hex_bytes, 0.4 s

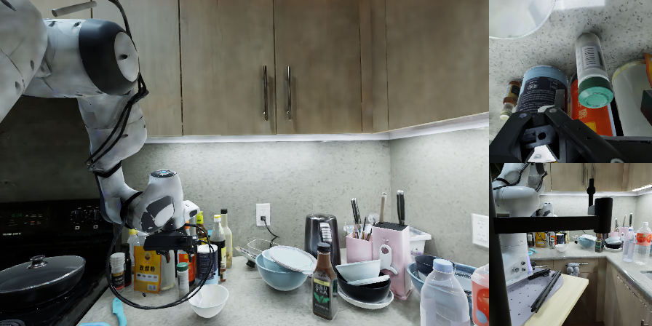R -232 331 820, -1 89 45, -100 0 -2, 72. Camera 477, 0 0 100, 100 2 0

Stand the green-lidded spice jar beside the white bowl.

81880AA03800800800301
